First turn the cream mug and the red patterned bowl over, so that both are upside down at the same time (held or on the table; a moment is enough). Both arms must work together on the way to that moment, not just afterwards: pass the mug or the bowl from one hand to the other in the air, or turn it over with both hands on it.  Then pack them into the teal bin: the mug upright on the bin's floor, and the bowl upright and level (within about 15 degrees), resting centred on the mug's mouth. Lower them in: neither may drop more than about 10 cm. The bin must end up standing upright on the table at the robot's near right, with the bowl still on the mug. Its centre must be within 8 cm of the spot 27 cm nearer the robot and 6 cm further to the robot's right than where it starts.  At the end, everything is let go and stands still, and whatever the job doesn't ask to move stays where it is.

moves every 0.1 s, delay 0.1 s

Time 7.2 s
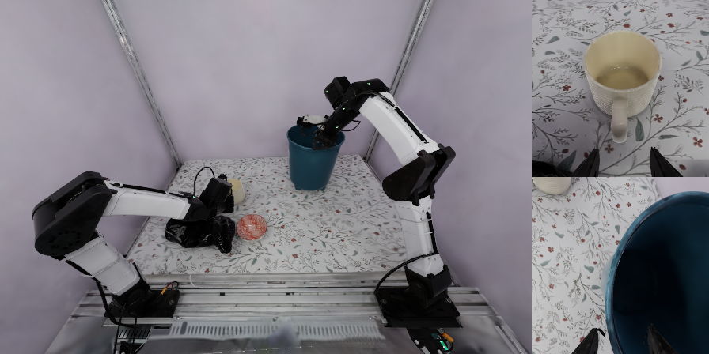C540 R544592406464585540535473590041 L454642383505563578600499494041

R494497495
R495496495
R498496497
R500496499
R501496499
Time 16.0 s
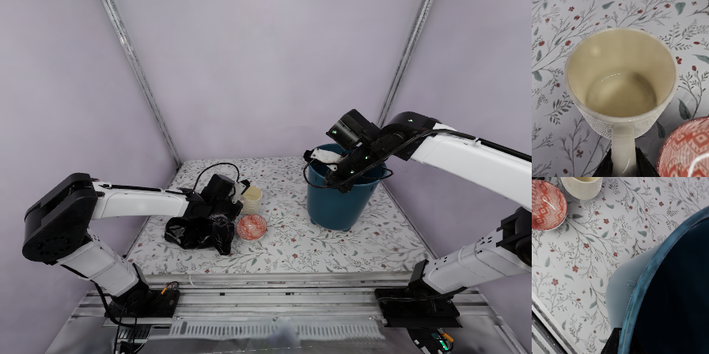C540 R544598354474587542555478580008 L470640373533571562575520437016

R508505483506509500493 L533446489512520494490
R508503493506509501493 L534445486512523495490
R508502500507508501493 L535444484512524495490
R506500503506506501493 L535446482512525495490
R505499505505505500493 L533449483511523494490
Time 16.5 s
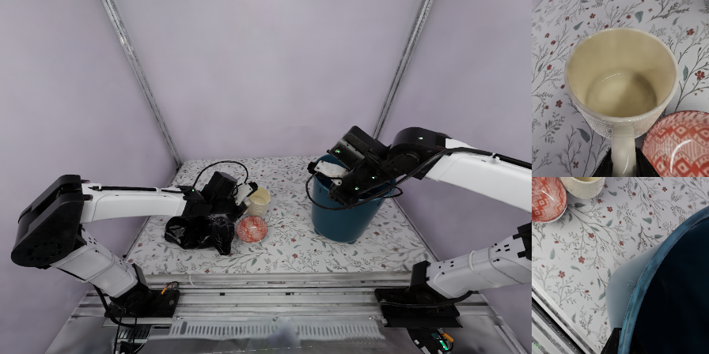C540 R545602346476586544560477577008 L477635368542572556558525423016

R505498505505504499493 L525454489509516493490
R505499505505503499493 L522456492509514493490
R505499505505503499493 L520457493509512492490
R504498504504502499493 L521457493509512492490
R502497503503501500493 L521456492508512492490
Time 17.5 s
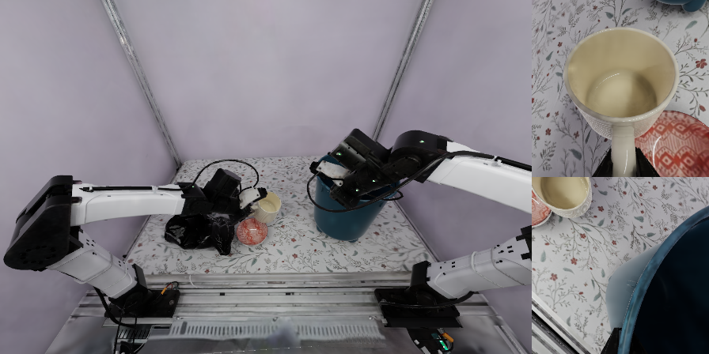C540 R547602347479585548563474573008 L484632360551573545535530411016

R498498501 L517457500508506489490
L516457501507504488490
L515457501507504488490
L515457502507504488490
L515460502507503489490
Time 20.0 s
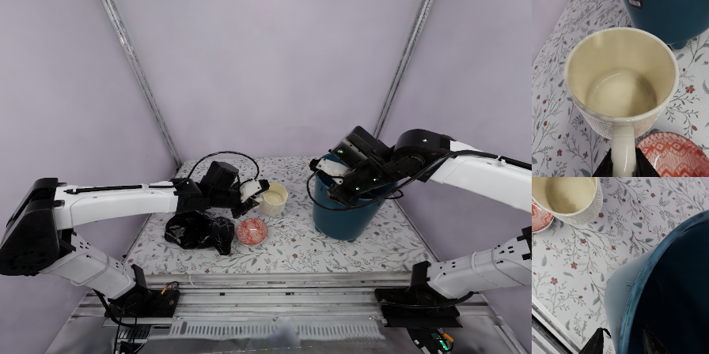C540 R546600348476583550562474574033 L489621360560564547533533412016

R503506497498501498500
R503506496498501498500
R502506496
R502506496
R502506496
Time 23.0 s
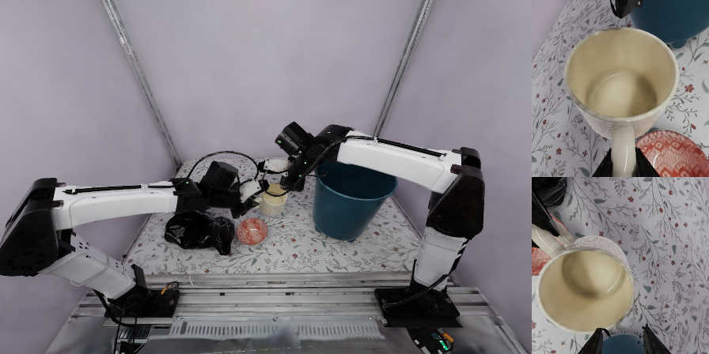C540 R512608368468585541524465591034 L488621360560565547533532412016

R489496511502495505500
R491495510502496505500
R493493508501497504500
R494493508501497504500
R494494507501497504500
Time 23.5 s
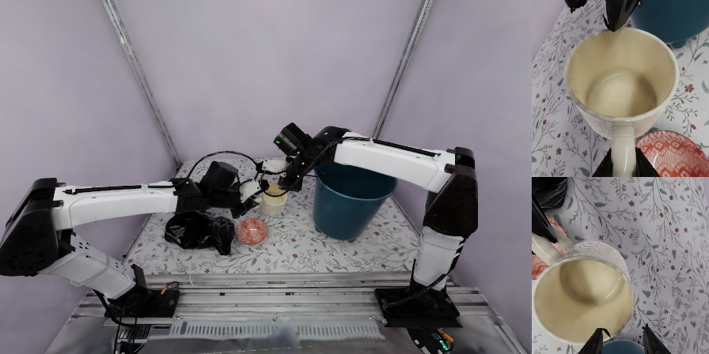C540 R510609369466584542523464591034 L488621360560565547533532412016

R495494507501497504500
R495494506501498504500
R495495504501498503500
R496496502
R497499500
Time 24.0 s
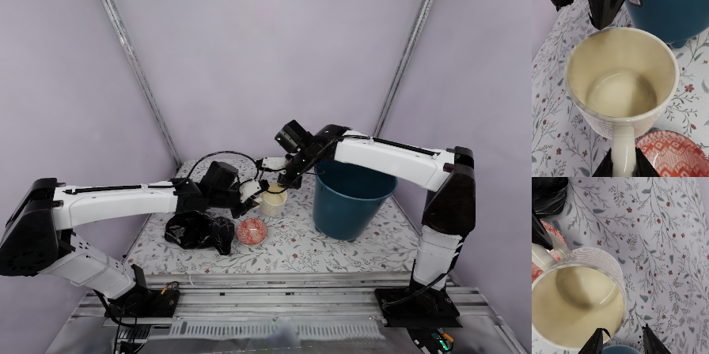C540 R509607371463583541522465591034 L488621360560565547533532412016

hold
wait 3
R498508506
R496515510
R495516511
R495517511
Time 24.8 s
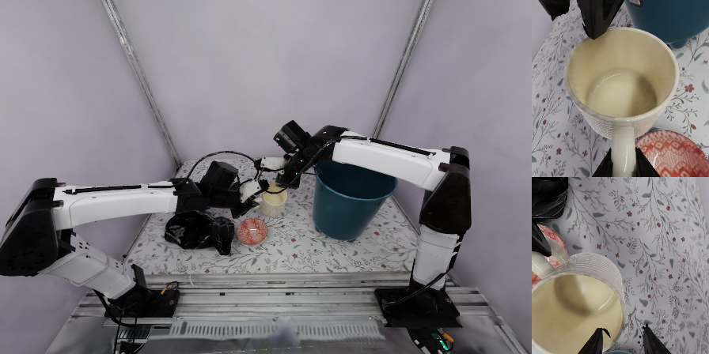C540 R508609373462583541521464591034 L488621360560565547533532412016

R496516508
R496515506
R497515505
R498517504
R500516503
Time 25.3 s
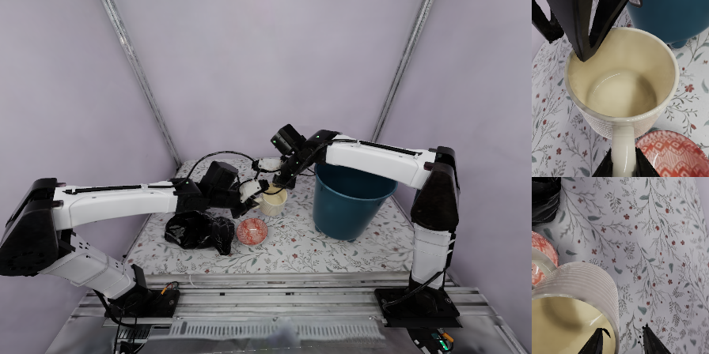C540 R505612376461582542522464591034 L488621360560565547533532412016

R500517502
R501518501
R500518501498500498500
R502517500498500498500
R503516499497500498500
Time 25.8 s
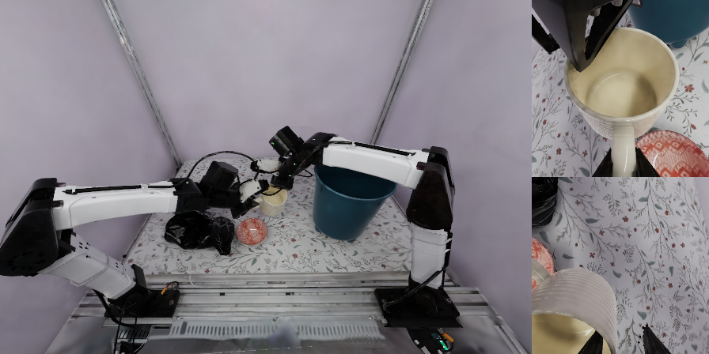C540 R504614378460581543522463590034 L488621360560565547533532412016

R504514498497500498500
R504513498498500497500
R504512497498500497500
R504512497498500497500
R504511497498500498500
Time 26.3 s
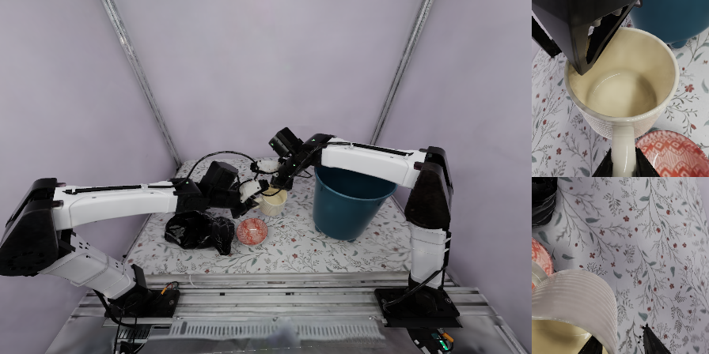C540 R503615378461582542522464591034 L488621360560565547533532412016

R503508498
R502504499
hold
hold
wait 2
R500499500500500500467
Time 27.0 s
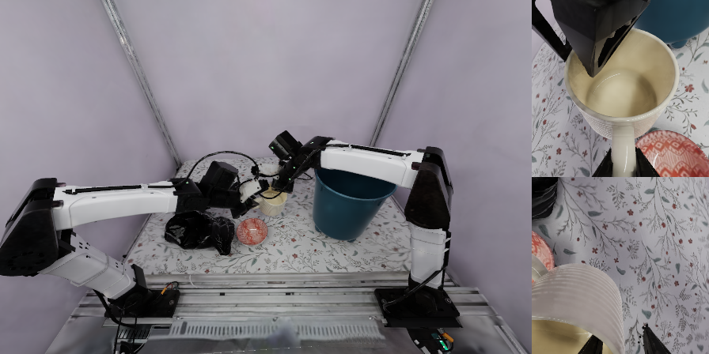C540 R504618377462583541521465591034 L488621360560565547533532412016

R500499500500500500467
R500499500500500500481
R503500499500500499494 L500502498
R503500499500500498494 L500502498
R503500499500500498494 L500502499
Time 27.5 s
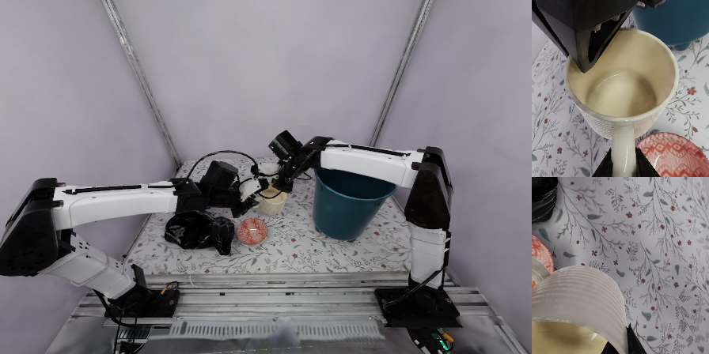C540 R504618378461582541522465591007 L488620360560564548536532412016

R503500499 L500502499
R503500499 L500502499
R502500499 L500502498
R502500498 L500502498
R502500498 L500502499
R502500498 L500502499
R502500498 L500502499
R502500498 L500502498
R502500498 L500502499
R502500498 L500502499
R502500499 L499502499
L500502499
L499503499
L499503499
L499503499
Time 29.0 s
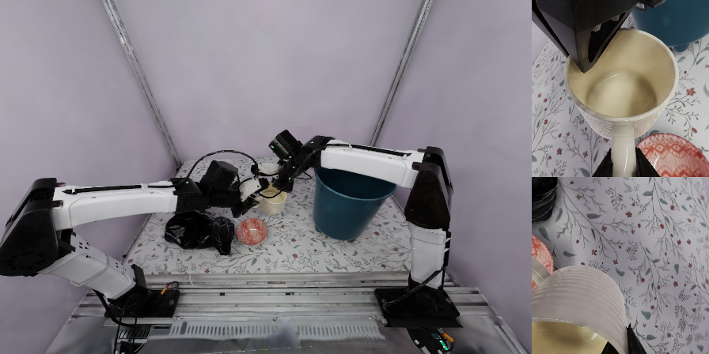C540 R504617378461583541522465591007 L489620360560564548536532412016

L499503499501502502522
L499503499500502502522
L499503499500501502520
R493495504502501505494 L495505502497494500500
R490491506503501507494 L494505504496492500500
R490491506502501507494 L494505504496491499500
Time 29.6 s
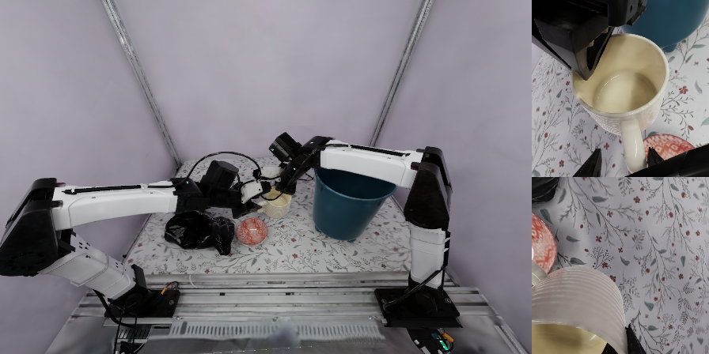C540 R507620376467586538518466592007 L491619358564563544526536410037

R490491506502502507494 L494505504496492499500
R491492505502502507494 L494505503496493499500
R491492504502501506495 L495505502496494500500
R492493503502501505495 L487498493496496502500
R494495502501501504494 L479491483496497503500
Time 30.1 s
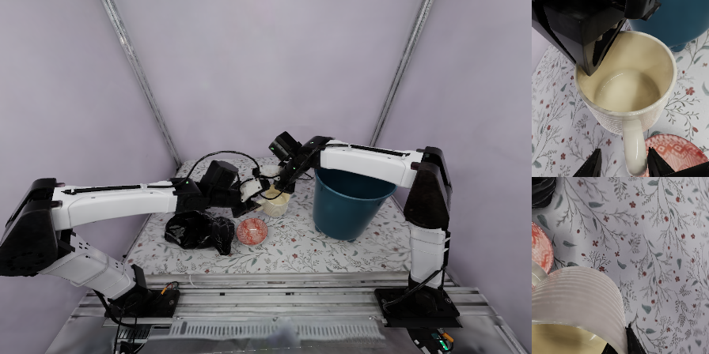C540 R506619377465585540520465591007 L489619360561563547532535412037

R496496501500501503494 L474495471494496509500
R498497501 L474504462493495514500
L483527460491494519500
L491545462490493522500
L492545473491493520500
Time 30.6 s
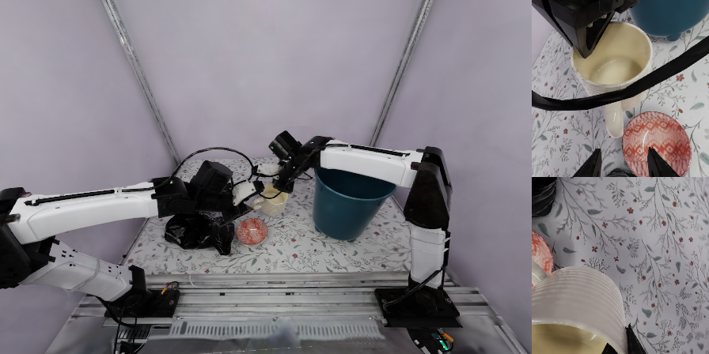C540 R505618377463583541522465591007 L483616350553569549536535413037

L496548478492492519500
L499546481494492518500
L503543480495493516500
L502534484496496513500
L500529489496496511500
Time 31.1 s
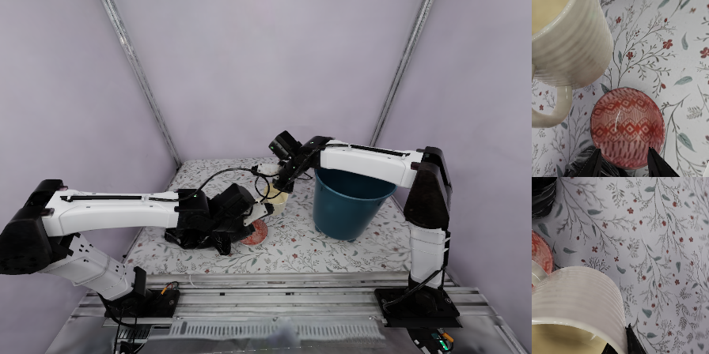C540 R505618377463584541522465591007 L485631342535581547536535414037

L499525492497496509500
L501525492497497509500
L500527490497498510500
L499524490497499509500
L498519492497500508500
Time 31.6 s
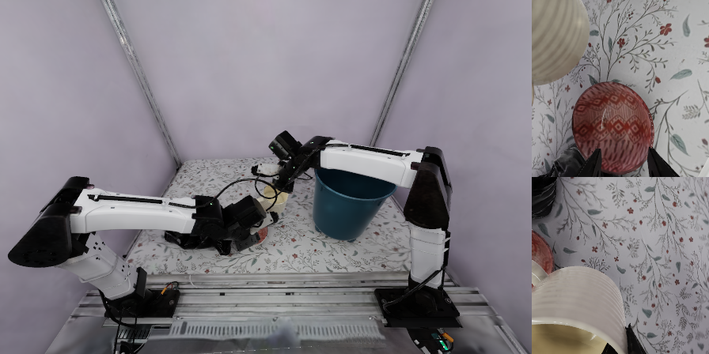C540 R505618377463584541522465591007 L486638340526584547538536415037

L498517493498500507500
L498517494498500507500
L498519493498500507500
L498520493497500508500
L498516494497501507500
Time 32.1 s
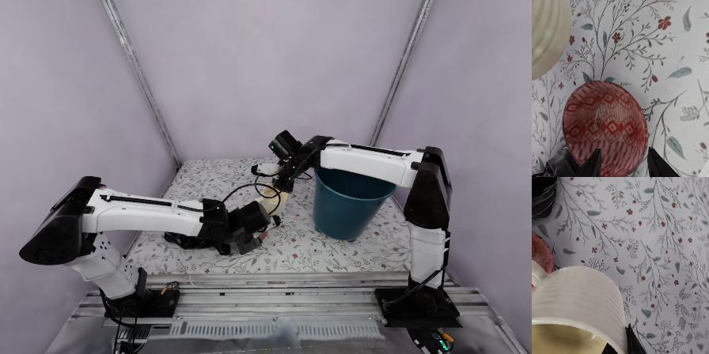C540 R504618378463583541522465591006 L487641339523585548539537415037

L498513494498501506500
L496511494498502506500
L496510494498502505500
L496510494498502506500
L496510495498502506500
L496510495498502505500
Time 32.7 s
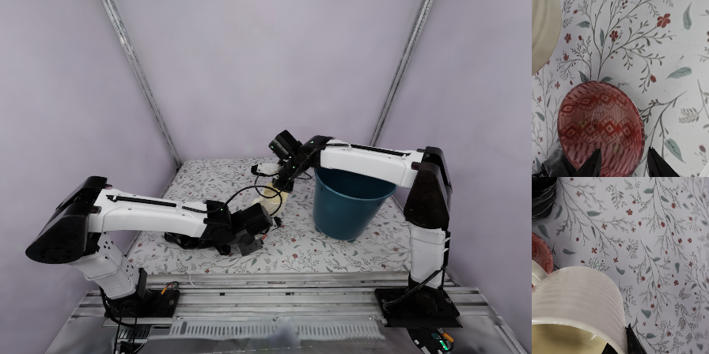C540 R504618378462583541522465591006 L487642339522585547538537415037

L496508496498501504500
L497504497
L498502498
L499501498
hold
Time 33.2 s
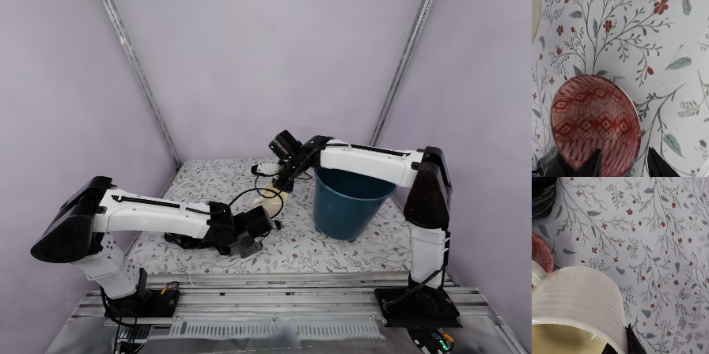C540 R504618378463583541522465591006 L486644338518587546537537415037

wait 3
L503508496
L504515493
L505516493
L504518497
L502517502
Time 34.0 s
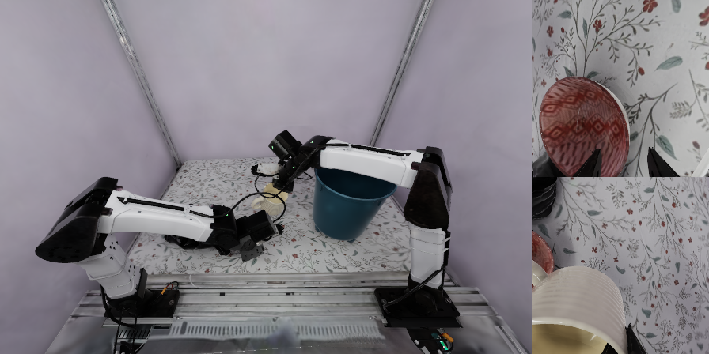C540 R505618377463583541522465591006 L487647336518587545534537414037

L501516505
L500515506
L500514506
L499511504
L499512505
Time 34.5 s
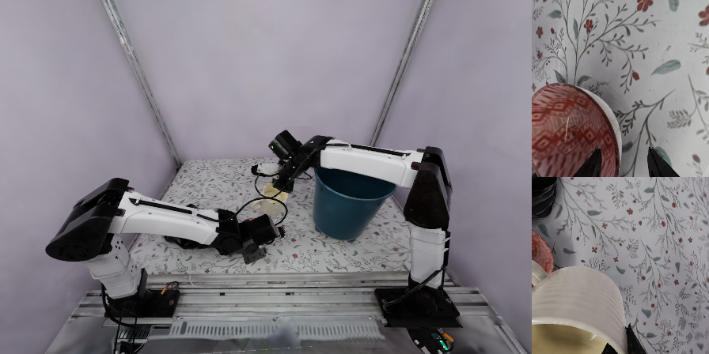C540 R505618377463583541522465591006 L489651336519587545534537414037

L498512506
L498512507
L496511507
L496508506
L495506505
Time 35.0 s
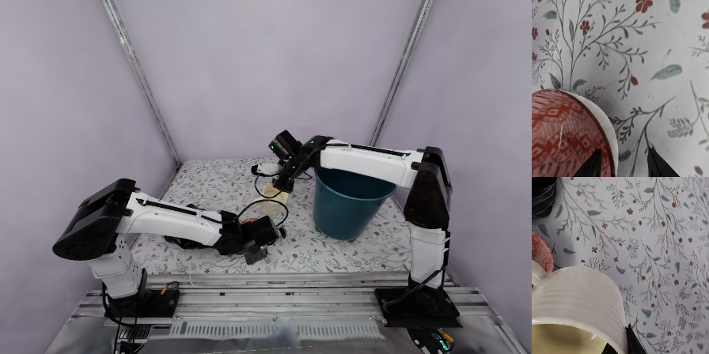C540 R505618377463583541522465591006 L490653337519587545535537414037

L495506504
L495506504
L495506504
L495505504
L497503503
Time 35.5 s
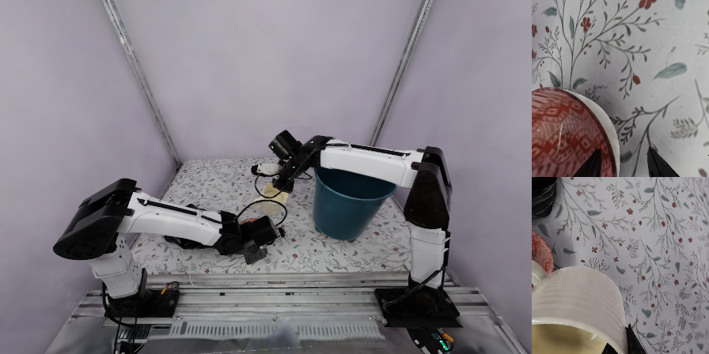C540 R505618377463583541522465591006 L489654337519587545536537414037

hold
hold
hold
hold
hold
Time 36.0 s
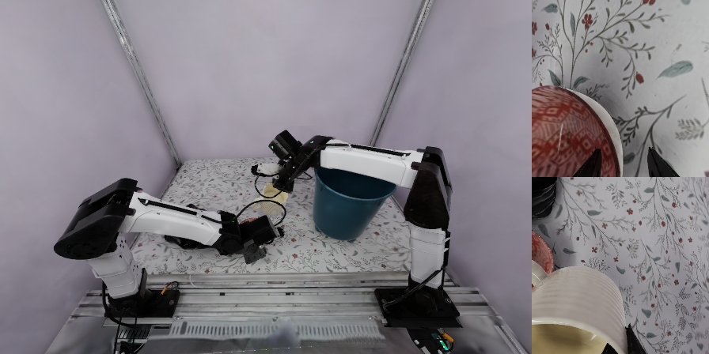C540 R505618377463583541522465591006 L489655338519587545536537414037

L500500499500501500463
L500500499500500500463
L500500500500500500478
L500500499500500500495
L500500499500500500495
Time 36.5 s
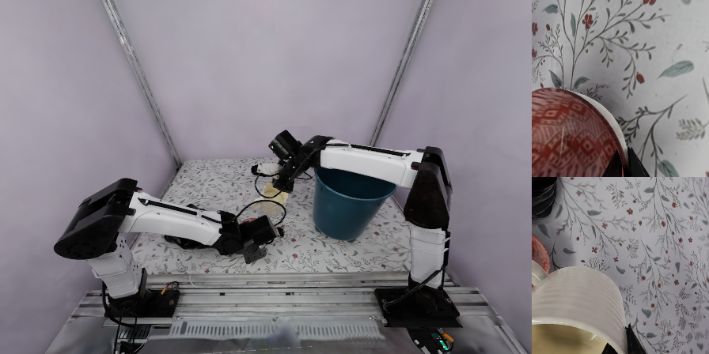C540 R505618377463583541522465591006 L489655338519587546536537414005

L500500499500500500495
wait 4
R497489499498500509495
R494478498496500517495
R490461498492500529495
R488445498490502539495
R487431496489502546495
R484421493489501551495
